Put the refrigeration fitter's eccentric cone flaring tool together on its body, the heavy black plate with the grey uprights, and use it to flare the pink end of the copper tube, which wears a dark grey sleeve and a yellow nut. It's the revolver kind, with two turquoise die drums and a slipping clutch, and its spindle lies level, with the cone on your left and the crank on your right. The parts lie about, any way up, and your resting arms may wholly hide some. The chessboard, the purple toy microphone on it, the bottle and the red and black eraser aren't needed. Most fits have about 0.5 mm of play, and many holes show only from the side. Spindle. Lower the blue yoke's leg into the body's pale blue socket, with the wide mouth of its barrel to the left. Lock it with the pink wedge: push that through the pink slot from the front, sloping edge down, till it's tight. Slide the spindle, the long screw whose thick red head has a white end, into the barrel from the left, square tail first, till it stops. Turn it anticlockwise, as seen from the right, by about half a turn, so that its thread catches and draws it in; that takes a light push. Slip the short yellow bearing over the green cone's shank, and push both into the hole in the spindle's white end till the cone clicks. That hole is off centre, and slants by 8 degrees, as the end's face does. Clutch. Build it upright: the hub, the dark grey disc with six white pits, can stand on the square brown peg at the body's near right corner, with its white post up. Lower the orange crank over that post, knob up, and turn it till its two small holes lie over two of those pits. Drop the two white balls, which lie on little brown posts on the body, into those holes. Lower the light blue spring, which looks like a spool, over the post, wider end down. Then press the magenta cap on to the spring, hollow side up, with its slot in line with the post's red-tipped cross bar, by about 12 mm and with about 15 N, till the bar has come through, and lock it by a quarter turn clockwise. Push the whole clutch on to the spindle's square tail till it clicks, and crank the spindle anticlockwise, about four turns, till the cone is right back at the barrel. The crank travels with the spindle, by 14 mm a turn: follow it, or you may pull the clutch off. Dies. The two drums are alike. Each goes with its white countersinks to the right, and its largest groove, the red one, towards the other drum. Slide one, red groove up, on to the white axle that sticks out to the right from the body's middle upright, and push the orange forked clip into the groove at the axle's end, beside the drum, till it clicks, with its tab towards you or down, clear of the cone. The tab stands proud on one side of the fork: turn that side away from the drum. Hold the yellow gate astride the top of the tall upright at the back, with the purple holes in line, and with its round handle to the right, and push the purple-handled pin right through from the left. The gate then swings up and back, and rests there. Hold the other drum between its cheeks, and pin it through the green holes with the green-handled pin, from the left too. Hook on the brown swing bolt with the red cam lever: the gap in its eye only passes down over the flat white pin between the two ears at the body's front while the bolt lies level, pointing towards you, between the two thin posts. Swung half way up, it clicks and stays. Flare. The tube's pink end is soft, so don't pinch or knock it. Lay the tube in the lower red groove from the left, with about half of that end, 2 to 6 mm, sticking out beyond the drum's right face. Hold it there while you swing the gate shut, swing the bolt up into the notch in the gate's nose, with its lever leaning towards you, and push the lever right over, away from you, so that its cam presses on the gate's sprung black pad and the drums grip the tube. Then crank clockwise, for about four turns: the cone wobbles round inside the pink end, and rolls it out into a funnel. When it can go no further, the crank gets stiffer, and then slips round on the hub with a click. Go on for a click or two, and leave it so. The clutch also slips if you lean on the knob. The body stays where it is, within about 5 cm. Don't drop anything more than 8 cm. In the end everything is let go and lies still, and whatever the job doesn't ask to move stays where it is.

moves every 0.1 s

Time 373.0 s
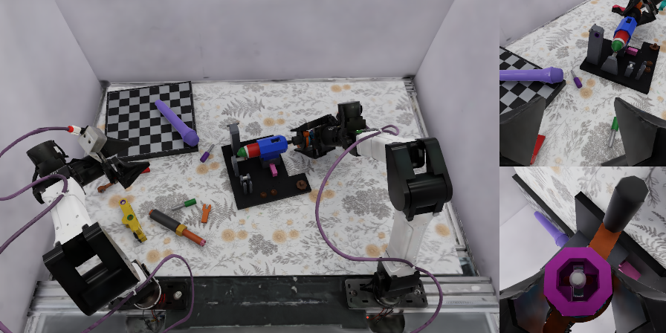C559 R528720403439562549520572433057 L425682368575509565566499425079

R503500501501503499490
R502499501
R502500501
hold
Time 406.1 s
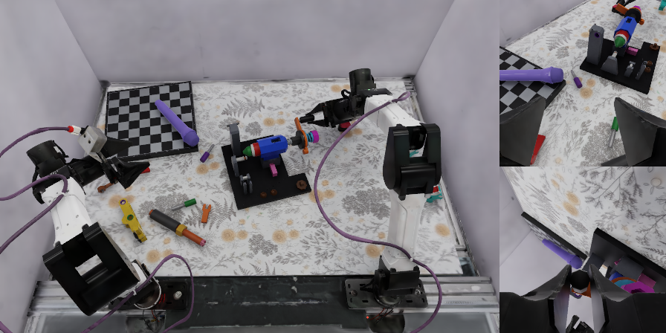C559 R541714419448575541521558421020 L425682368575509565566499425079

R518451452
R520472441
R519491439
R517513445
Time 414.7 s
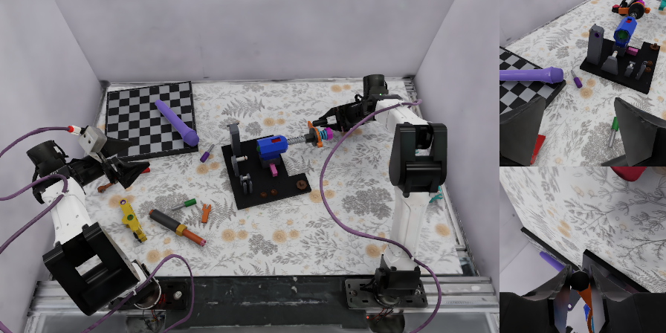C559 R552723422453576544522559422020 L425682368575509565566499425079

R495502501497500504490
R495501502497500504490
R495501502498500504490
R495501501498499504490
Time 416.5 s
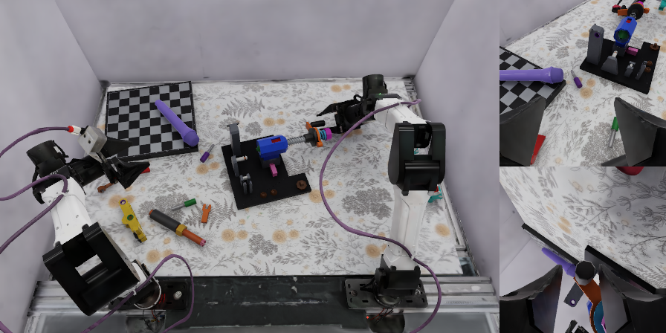C559 R550723422449575542520557421040 L425682368575509565566499425079

R501501502
R502501501
R502502501
R502502500
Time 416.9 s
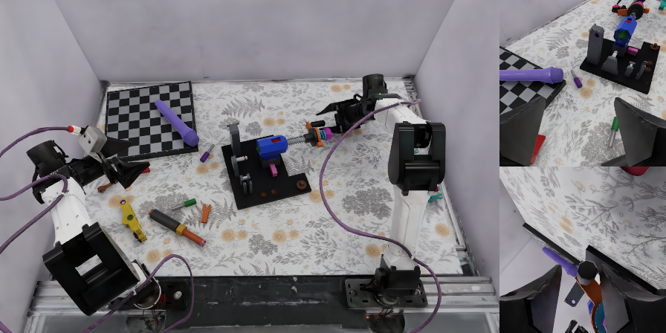C559 R550723422449575542520558421041 L425682368575509565566499425079

R510502502
R518502504
R525500505
R527498505
R528497503
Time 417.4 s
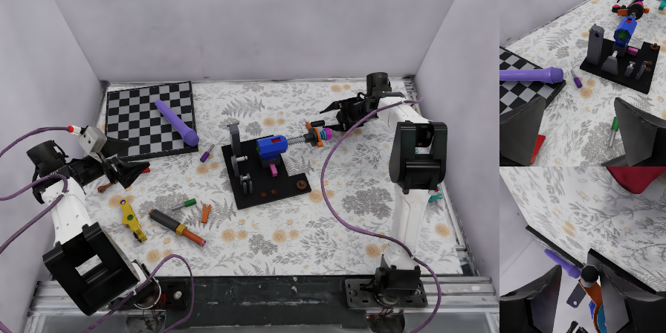C559 R554723425450575543519559421041 L425682368575509565566499425079

R523497501
R515499498
R511500497
R511500497
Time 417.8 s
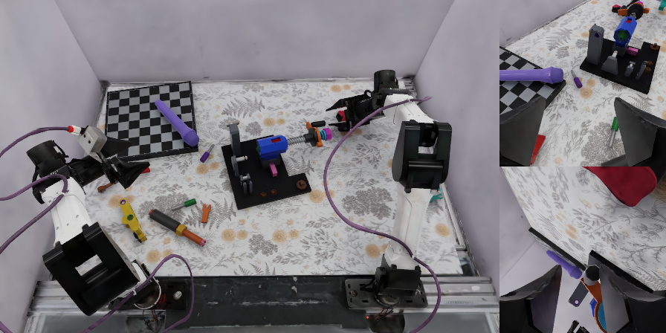C559 R558722426450575544519559421041 L425682368575509565566499425079

R513499498
R516499499
R516499499
R513500498
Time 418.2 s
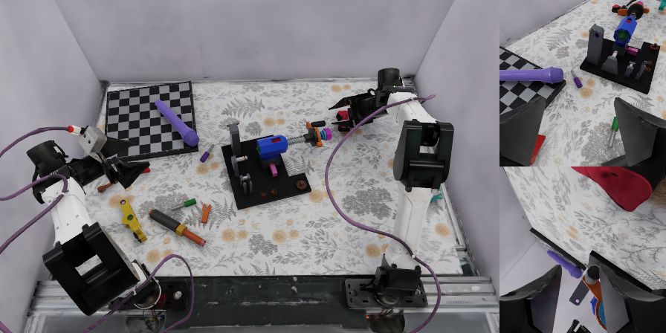C559 R561721426450575544519559421041 L425682368575509565566499425079

R509501497
R506501496
R506501496
R506501497
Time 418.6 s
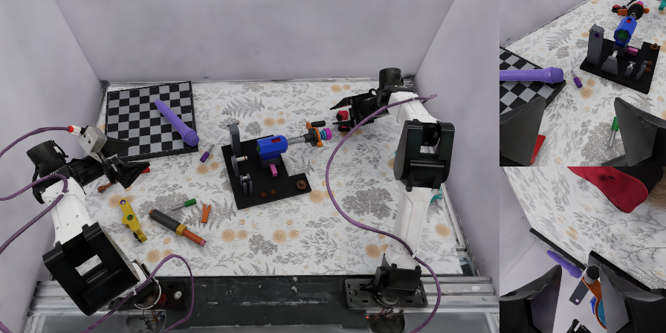C559 R561721426450575543520558421041 L425682368575509565566499425079

R506501497
R506501498
R504501498
R502500498
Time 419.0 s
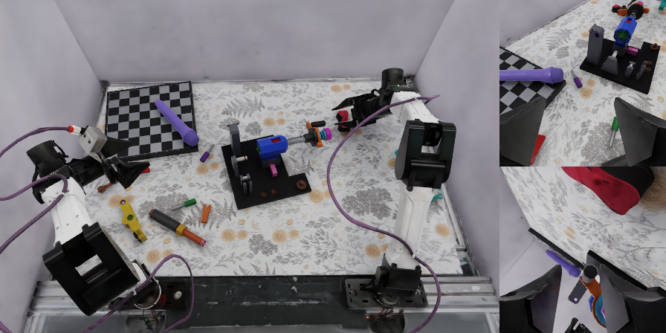C559 R563721426450575542520558421041 L425682368575509565566499425079

hold
hold
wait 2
R504500493499503494500
R509501486498506490500
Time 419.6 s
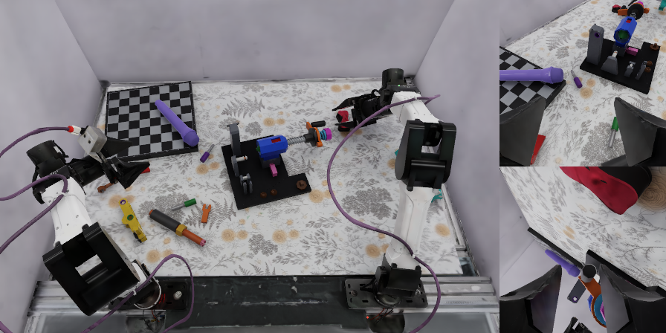C559 R563722425450576541521557420041 L425682368575509565566499425079

R519504471495510480505
R528500460494514472505
R537492455495517464507
R544490454496520460500
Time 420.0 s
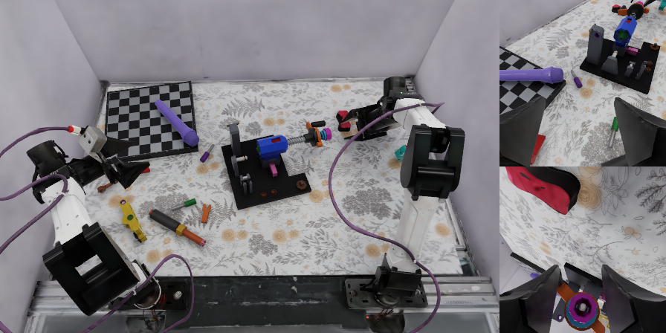C559 R571724413472588539524546414047 L425682368575509565566499425079

R545495450494521458506
R546503447491522458500
R548507445490523458505
R551507443490523457500
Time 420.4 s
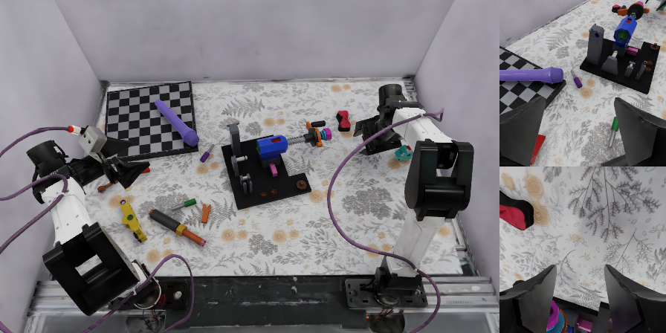C559 R580724399510594533524530408053 L425682368575509565566499425079

R553504441491524456500
R554499440492523455500
R555496440492523455500
R556495439493523454500
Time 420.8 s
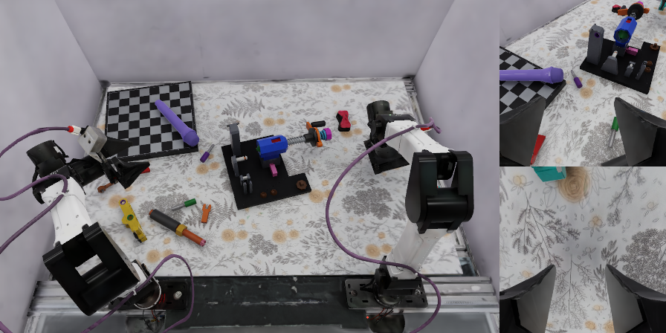C559 R592727383546587519516513402054 L425682368575509565566499425079

R555493439493523454500
R554492439493522454500
R547488447494518459500
R541488455495514463500
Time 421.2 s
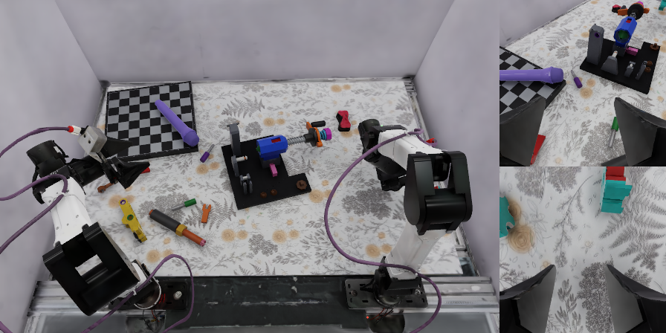C559 R603728369573568502499504400054 L425682368575509565566499425079

R529490467496509472500
R520491477497504479500
R514490485498501484500
R511491488498500487500
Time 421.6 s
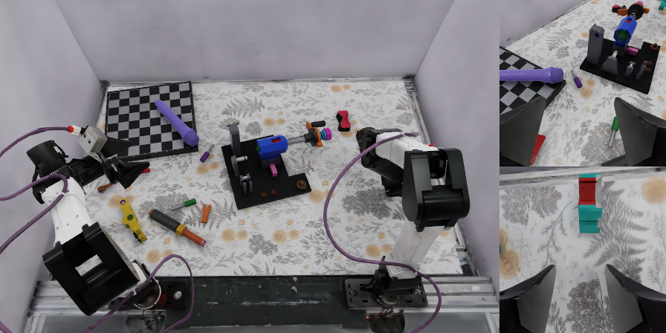C559 R607727365581559496493503400054 L425682368575509565566499425079

R509493488497499488500
R508493488496499489500
R507494490496498491500
R507494495498499493500
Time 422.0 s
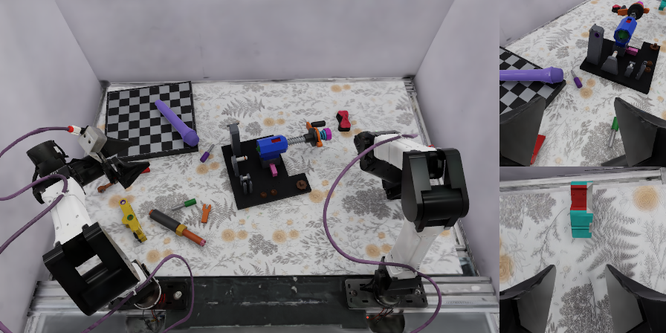C559 R608726363584555495493501400054 L425682368575509565566499425079

R506495498499499495500
R504496500500499496500
R502498500
hold
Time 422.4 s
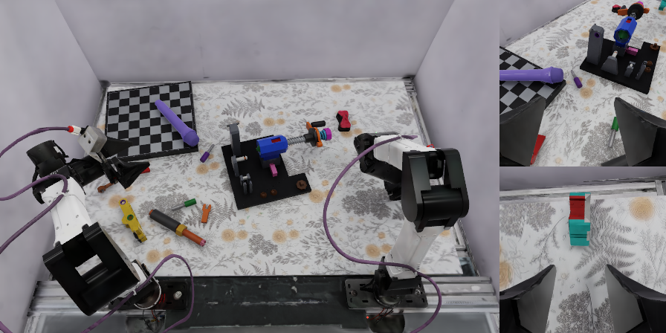C559 R610725362587550495494500400054 L425682368575509565566499425079

hold
R499500502
R499500502
R499500502
R499500502
R499500502
R499500502
R499500502
R507506501501501500496
R514510501500502499500
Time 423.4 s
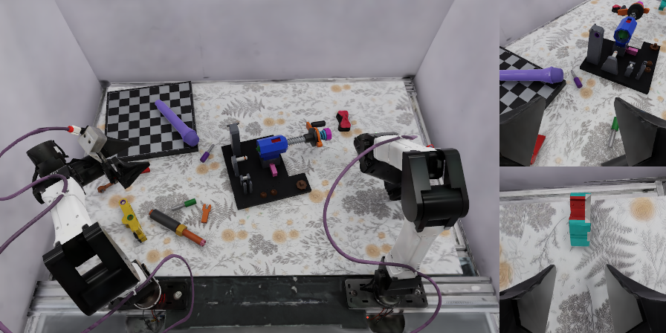C559 R610725362587550496495501400052 L425682368575509565566499425079

R516511500
R519511498
R520511497
R519510497
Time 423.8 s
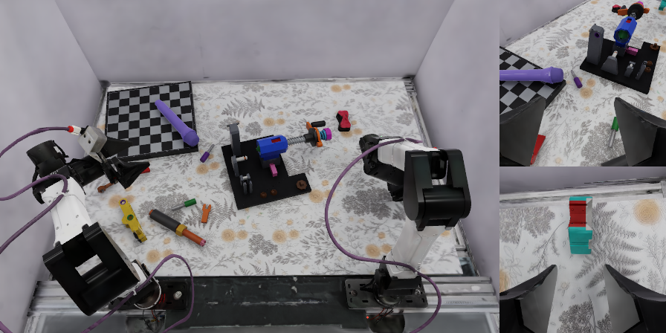C559 R613728362586550495493501400051 L425682368575509565566499425079

R517508499
R513504500
R513503500
R513503499
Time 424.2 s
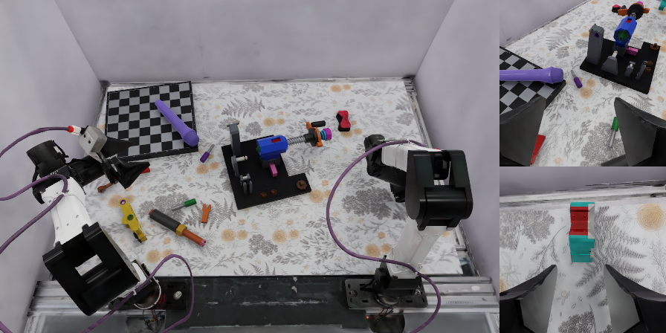C559 R615730362586550495494501400051 L425682368575509565566499425079

R515504498
R516504498
R513503498
R510501498
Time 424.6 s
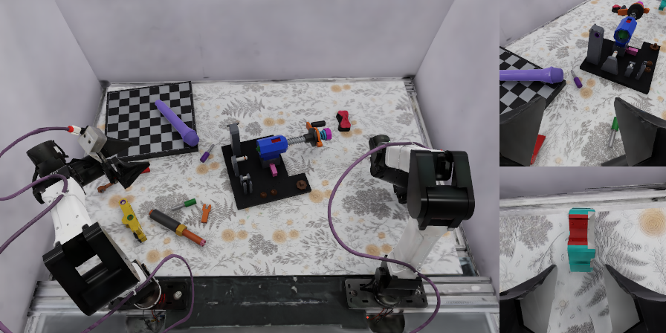C559 R618731362586550495494501400051 L425682368575509565566499425079

R507500499
R507499498
R507499497
R507499497
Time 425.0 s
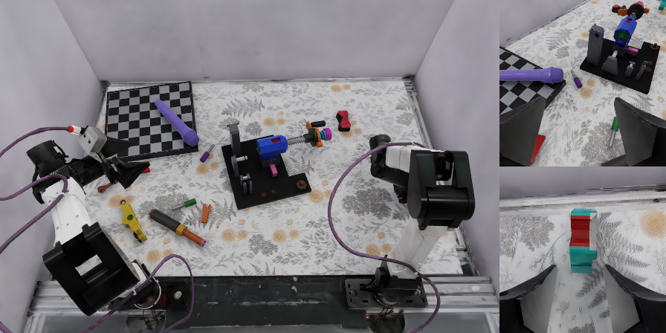C559 R618732362586550495494501400051 L425682368575509565566499425079

R506499497
R504499498
hold
hold
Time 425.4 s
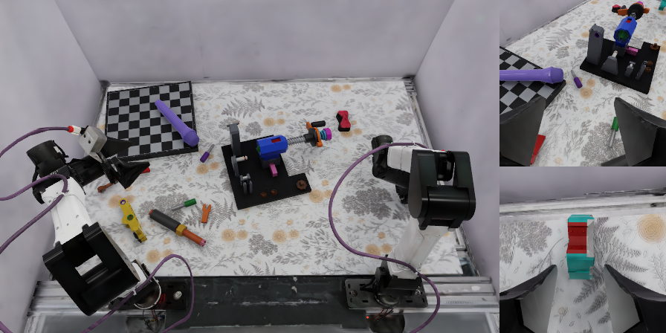C559 R620731362587549494494500400051 L425682368575509565566499425079

hold
hold
R500500500500500500460
R500500500500500500460
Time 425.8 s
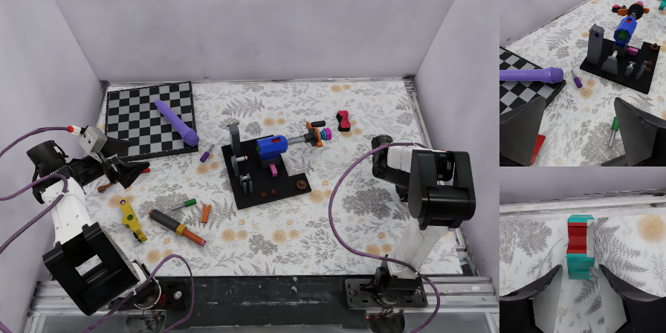C559 R620731362587549494494500400032 L425682368575509565566499425079

R500500500500500500471
R500500500500500500487
R500500500500500500487
R500500500500500500487
R500492500
R500484500
R500471500
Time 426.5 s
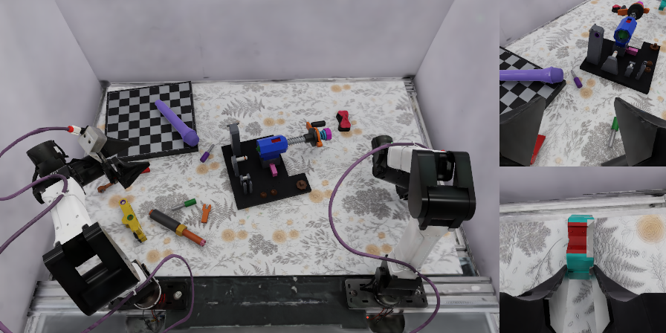C559 R620731361587549494494499400024 L425682368575509565566499425079

R500459501
R500453504
R500454504
R500468501
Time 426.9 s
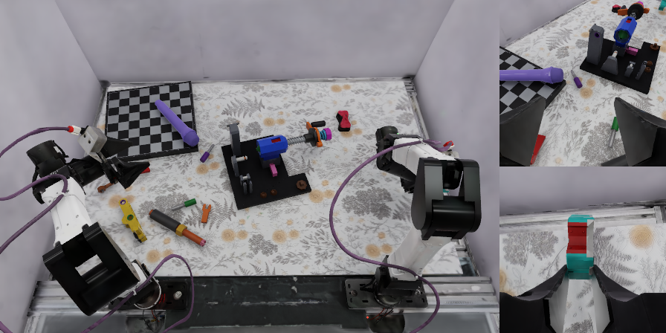C559 R620720362587549495494501400024 L425682368575509565566499425079

R499481499
R500488500
R500490502
R500490504
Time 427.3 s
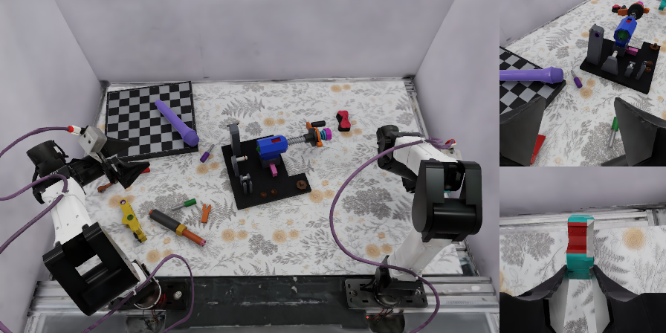C559 R620719360587549494494498400024 L425682368575509565566499425079

R500490505
R500491505
R500493503
R500496501
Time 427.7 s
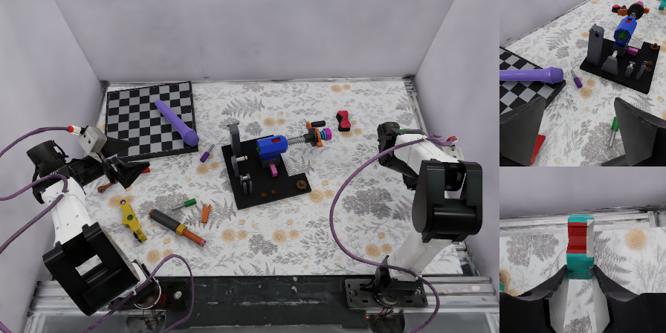C559 R620717362587549494494500400024 L425682368575509565566499425079

hold
hold
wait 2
R493492506501497501490
R487484512501494502490
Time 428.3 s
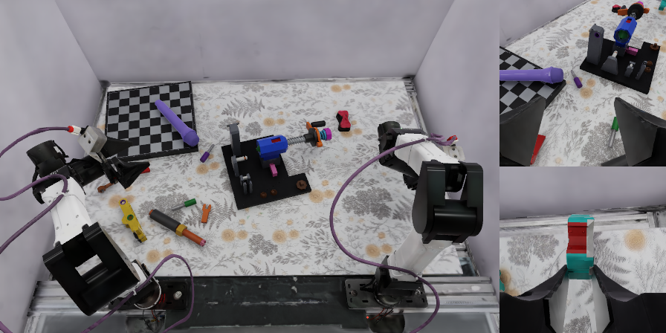C559 R620716362587549494494500400024 L425682368575509565566499425079

R474472523500487504490
R463464531499481506490
R450463537497475508490
R444466537496473509490
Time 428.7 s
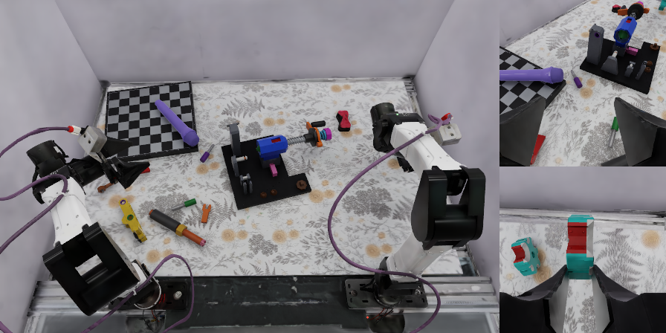C559 R613704371586550508507504400024 L425682368575509565566499425079

R440472534494471509490
R437477532493470508490
R432480530493468508490
R429482530494467507490
